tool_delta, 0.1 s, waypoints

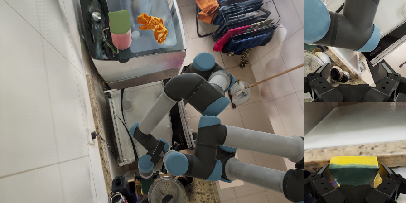R -27 1232 -231, 1 91 -42, 100 3 9, 85. L 81 960 -79, 0 100 0, 47 0 88, 85. Camera 1273, 0 98 19, 100 0 0

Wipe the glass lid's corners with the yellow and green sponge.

R516498455499500500501
